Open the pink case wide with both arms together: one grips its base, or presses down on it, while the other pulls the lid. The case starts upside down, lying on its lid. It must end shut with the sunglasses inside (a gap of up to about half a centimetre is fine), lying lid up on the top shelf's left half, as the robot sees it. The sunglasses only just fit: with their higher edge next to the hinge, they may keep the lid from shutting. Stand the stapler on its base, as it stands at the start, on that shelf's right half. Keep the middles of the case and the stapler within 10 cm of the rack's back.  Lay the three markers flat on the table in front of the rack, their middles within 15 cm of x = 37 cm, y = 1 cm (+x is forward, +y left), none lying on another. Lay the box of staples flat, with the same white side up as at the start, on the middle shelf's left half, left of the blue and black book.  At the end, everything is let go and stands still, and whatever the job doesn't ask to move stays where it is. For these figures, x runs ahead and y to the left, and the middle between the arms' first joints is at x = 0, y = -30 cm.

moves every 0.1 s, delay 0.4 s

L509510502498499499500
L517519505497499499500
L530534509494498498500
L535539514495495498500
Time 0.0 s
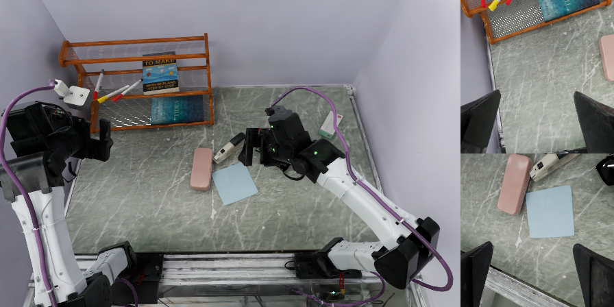C560 R517682353457568559590535524092 L414653349507555583597515482091

L537541518496491498500
L536541521497489498500
L534539523498487497500
L534540526498486497500
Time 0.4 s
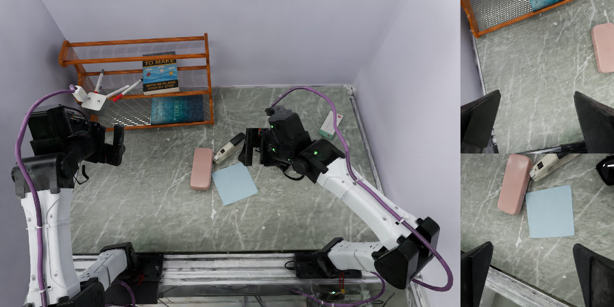C560 R517682353457568559590535524092 L422662349510563577597512478091

L537541527498487496500
L539542526498487496500
L541541526498488495500
L542541526498488495500
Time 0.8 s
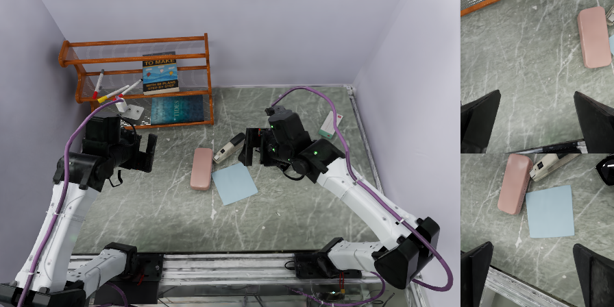C560 R517682353457568559590535524092 L437679351509571570597509477091

L543542525498489495500
L544543524498490494500
L541540522499491494500
L538535521499491495500
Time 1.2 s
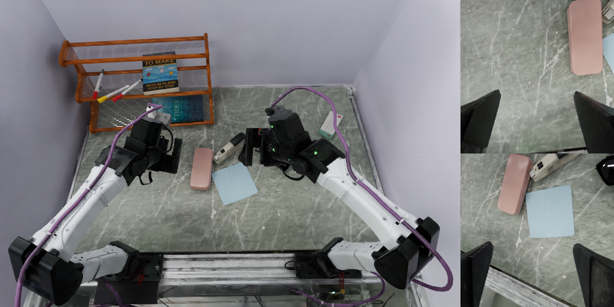C560 R517682353457568559590535524092 L450695356505578562598507483091

L534530520500492495500
L532527519501493496500
L530520520504495496500
L529514521506496496500
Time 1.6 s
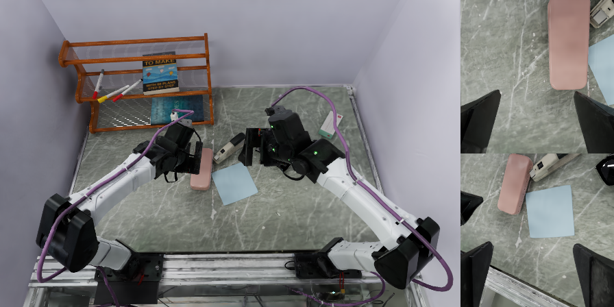C560 R517682353457568559590535524092 L463711360503583556599504488091

L522502520507497496500
L515494519508497496500
L510488517508497496500
L507486516507497497500
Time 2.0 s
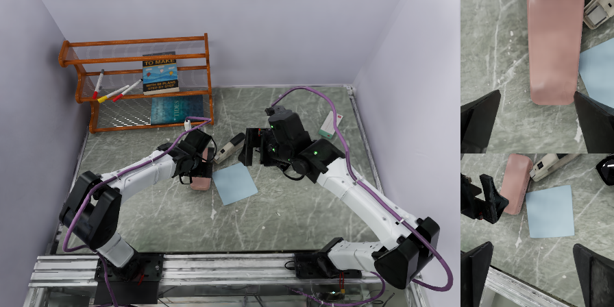C560 R517682353457568559590535524092 L471725361501587550600503492091

L506488513506498498500
L505488512505498498500
L505490511505499499500
L503494507503499499500
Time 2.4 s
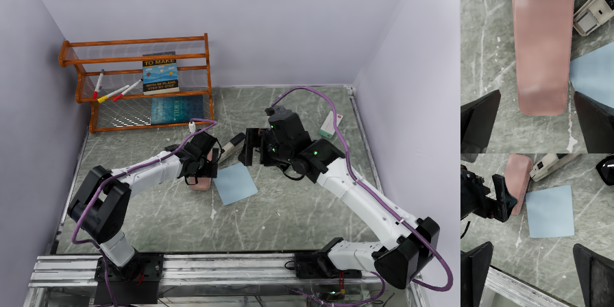C560 R517682353457568559590535524092 L474727362502586551600502493091

L501497503
hold
hold
hold
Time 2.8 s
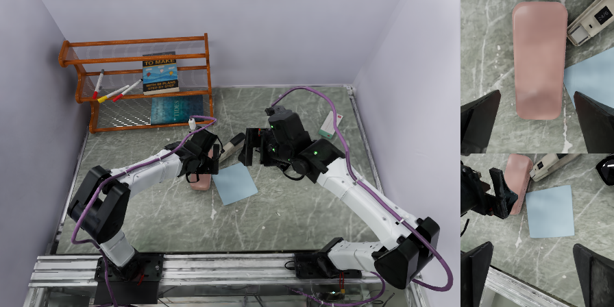C560 R517682353457568559590535524092 L475724365503583555600500495091

L500508499
L501514500
L500514499
L499519498
L497521495
L496523494
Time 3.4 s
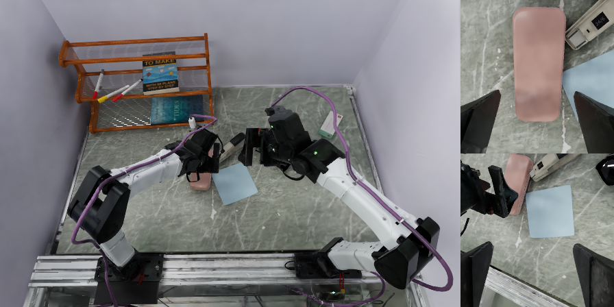C560 R517682353457568559590535524092 L476724367503582557600500495091

L495522493497501502500
L496520493
L496518494
L496520493
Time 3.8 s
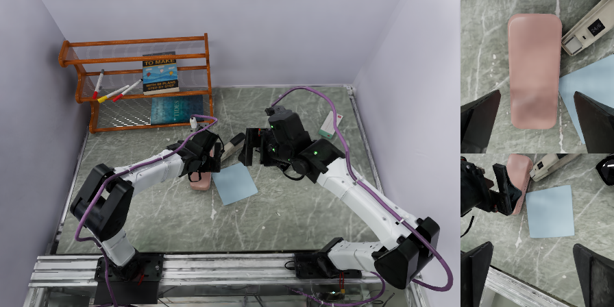C560 R517682353457568559590535524092 L476726368504582557600499495091

L495521492497501502500
L495520492497500502500
L495516492498501502500
L495513492
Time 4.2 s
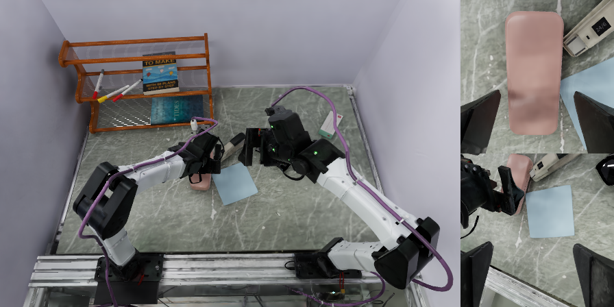C560 R517682353457568559590535524092 L477729368504582558600499495091

L494512492
L494511492497500502500
L494511492497500502500
L495509493497500502500
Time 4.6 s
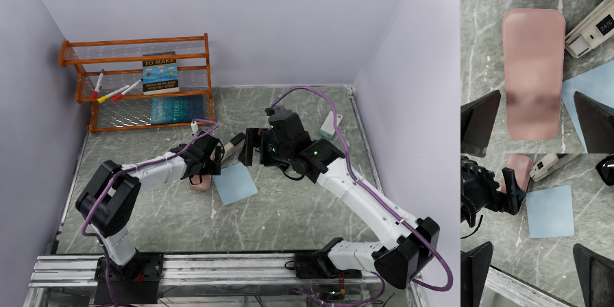C560 R517682353457568559590535524092 L477731368504582557600499495091

L496507494
L498504497
L498502498
hold
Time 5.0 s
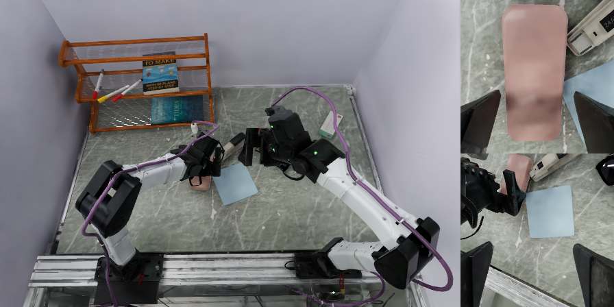C560 R517682353457568559590535524092 L476732367503582557600499495091

hold
L499501499500500500460
L500500499500500500460
L500500499500500500460
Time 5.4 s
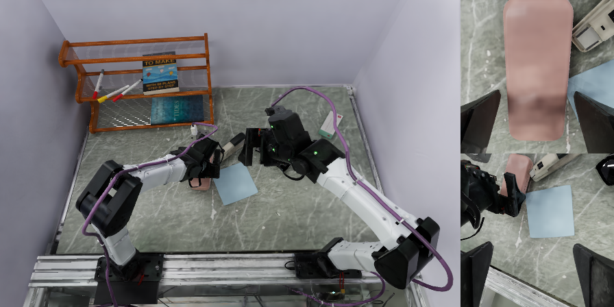C560 R517682353457568559590535524092 L475734366503583556600500495091

L500500500500500500460
L500500500500500500460
L500500500500500500460
R500501504499500505500 L500481500
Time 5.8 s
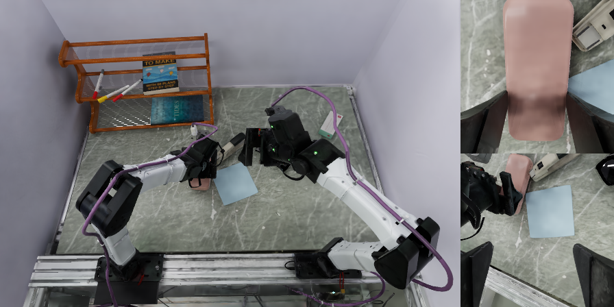C560 R517682353457568559590535524092 L475734366503583556600500495069

R500502509498500509500 L500462500
R499502516496500517500 L501439496500500496490
R496499523496501523500 L504418494501500492490
R492496526496500528500 L511410490503500482490
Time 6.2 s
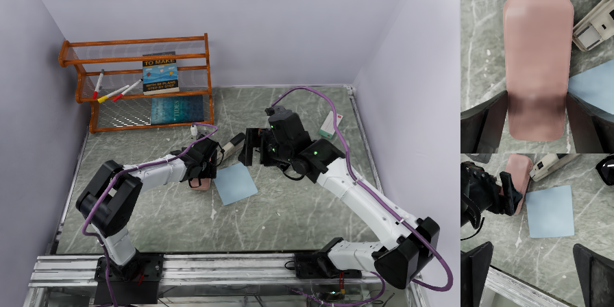C560 R517682353457568559590536525092 L475734366503583556600500495070

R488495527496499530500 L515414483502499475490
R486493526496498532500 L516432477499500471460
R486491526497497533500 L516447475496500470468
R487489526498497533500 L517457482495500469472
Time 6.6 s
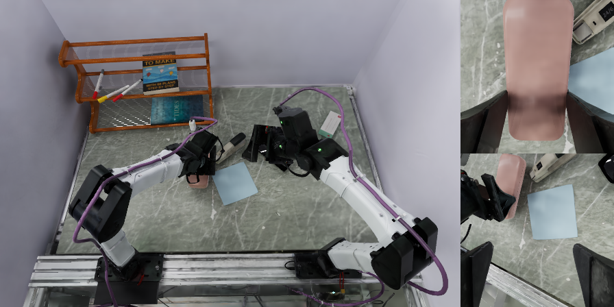C560 R520685358450566556585550518092 L476718365505583556600497495068

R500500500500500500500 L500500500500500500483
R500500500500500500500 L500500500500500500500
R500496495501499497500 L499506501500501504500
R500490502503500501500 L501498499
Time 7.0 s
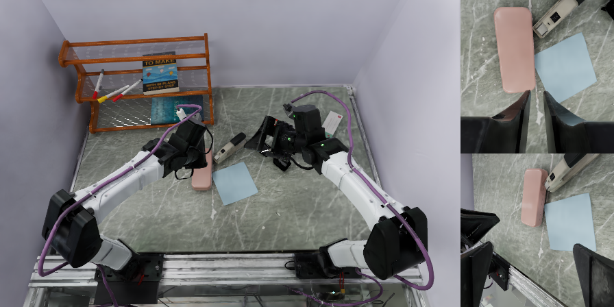C560 R520688365437557553572569511092 L480702360523579557597475495009

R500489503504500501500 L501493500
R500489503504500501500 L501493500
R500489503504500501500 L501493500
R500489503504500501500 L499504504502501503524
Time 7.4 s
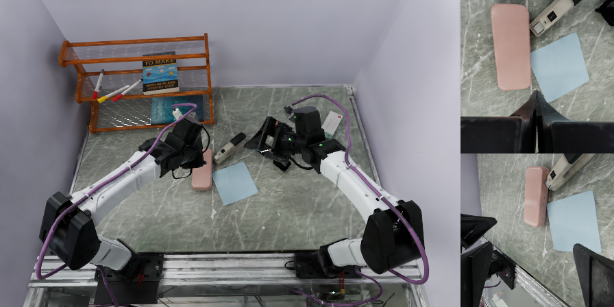C560 R520691365436557551570571508092 L479702360524579556596472498000

R500489503504500501500 L498514507501500507524
R500490503504500501500 L496526511501499512540
R500490503503500501500 L496534513501499514528
R500492503 L497528512501499511521
R499494503 L496522512502499510532
R499495503 L497515513503499508527
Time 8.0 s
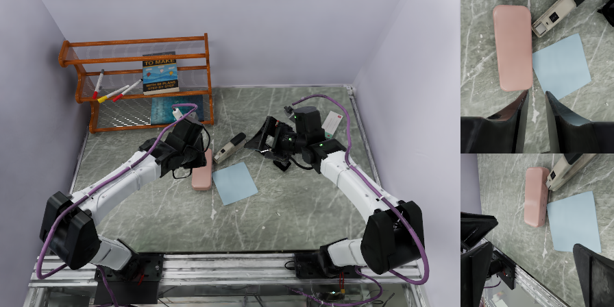C560 R520691365436557551570571508092 L479703360521580557597475498026

R499496502 L498515512504500508519
R499498501 L499515511503500507500
L500510509503500505500
L500509508502500505516
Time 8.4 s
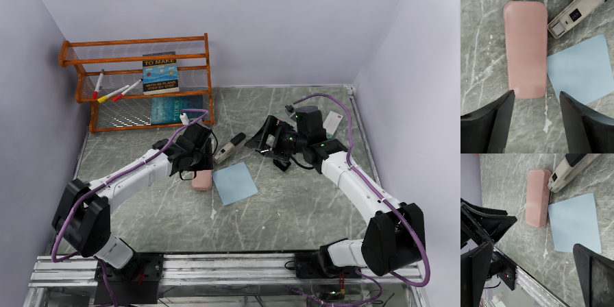C560 R521689366435556552569572509092 L477713362511583555599487500066

L499509507502500504516
L500510507502500505512
L500510508502500504500
L499511507502500505500
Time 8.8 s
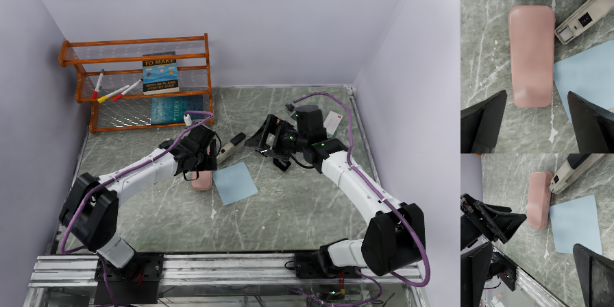C560 R521689366435555552569572509092 L477717364506583556600493500078

L500508506501500504500
L500504505502500503500
L500502504
L501501504
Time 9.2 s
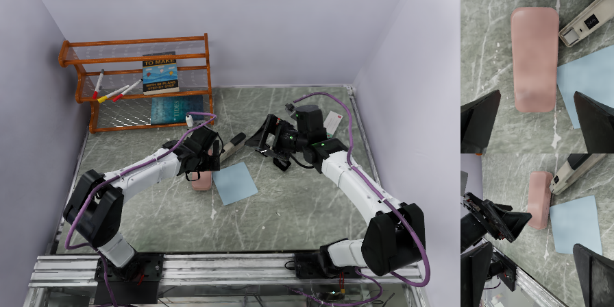C560 R521688366435555553569572510092 L476719365503583556600496500091

L501501504
L501501504
L501501503
L501501502
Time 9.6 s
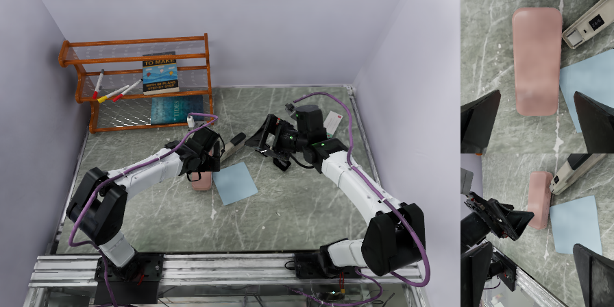C560 R521688366435555553569572510092 L476721365501583556600499501091

hold
hold
hold
hold
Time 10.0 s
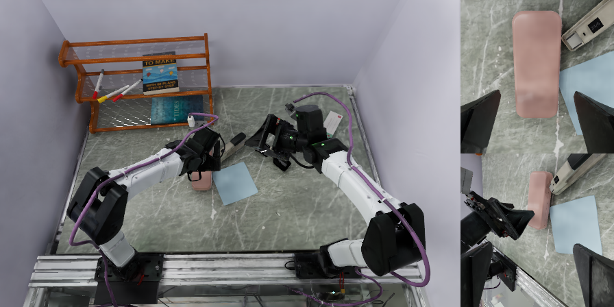C560 R521688366435555553569572510092 L476721366500582557600499500091

L500509500
L500518500
L499517499
L499520499498500500500
L500516501
L501515502
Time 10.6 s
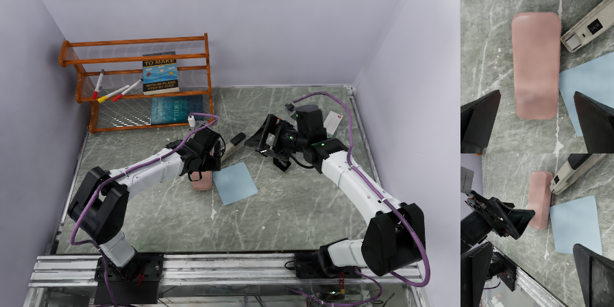C560 R521688366435555553569572510092 L476721366500582558600499500091

L500513500
L501511499
L501509500
L501510500
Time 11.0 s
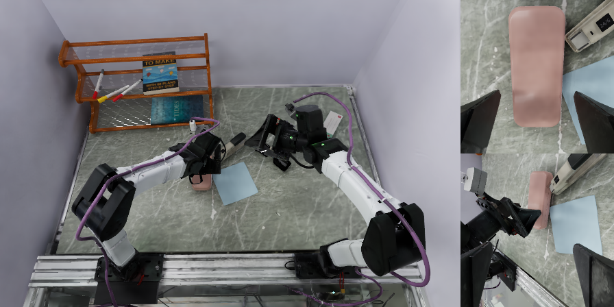C560 R521688366435555553569572510092 L476728366500582557600500500091

L500511499
L500511499
L500510499
L499507499
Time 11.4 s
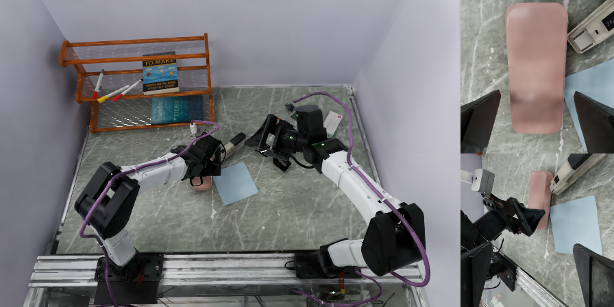C560 R521688366435555553569572510092 L476730366500582557600500500091

L499504499
L499502499
hold
L499502499
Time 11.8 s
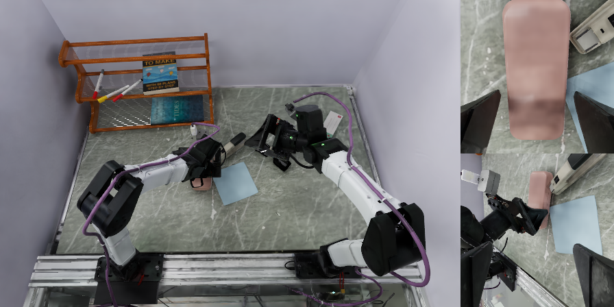C560 R521688366435555553569572510092 L476733366500582557600500500091

L499502499
L500502498
L501501498
L501501498
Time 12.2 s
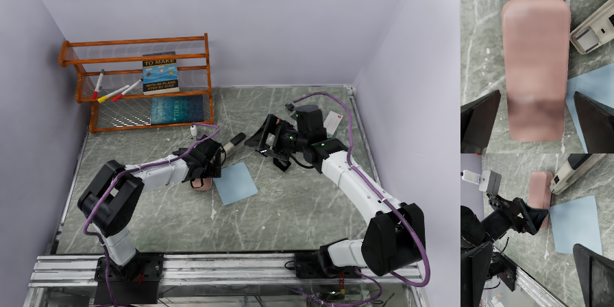C560 R521688366435555553569572510092 L476734366500582557600500500091

hold
hold
hold
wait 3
L499501499
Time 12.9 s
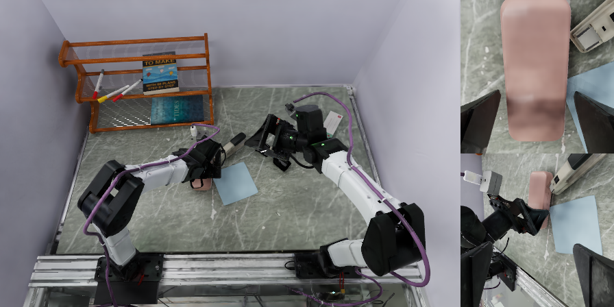C560 R521688366435555553569572510092 L476734366501582557600500500091

L499501499
hold
hold
hold
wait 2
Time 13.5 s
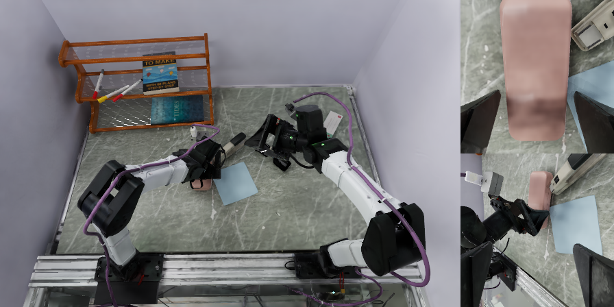C560 R521688366435555553569572510092 L476735365500583556600500499091

L501499501500499500460
L501499500500499500460
L500499500500499500460
L500499501500499500460
L499499501500499500460
L500499501500499500460
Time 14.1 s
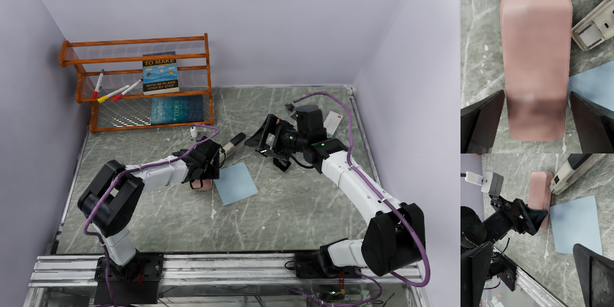C560 R521688366435555553569572510092 L476735365501583556600500499075

R499499505499500505500 L500480500
R499498510499500511500 L500461500
R497497517497500518500 L501439497500499496490
R497498521496500523500 L504419495502499492490
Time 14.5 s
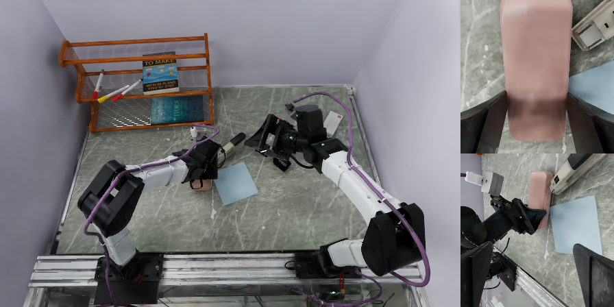C560 R521688366435555553569572510092 L476735365501583556600500499070

R494495522495499527500 L508415487503500483490
R492491522496498529500 L510422478501501478490
R491486522497498530500 L511439474498501474490
R491483522498498531500 L513450475497501472490
